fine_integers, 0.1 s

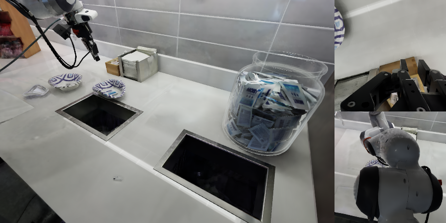R 706 192 105, 23 -6 -97, 26 97 0, 23. Camera 233 -568 395, 66 45 -60, 57 -82 2
70627,19178,10482,3793,28828,-384,2257

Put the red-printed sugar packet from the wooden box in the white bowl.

75738,18571,10102,3231,28402,-356,2299
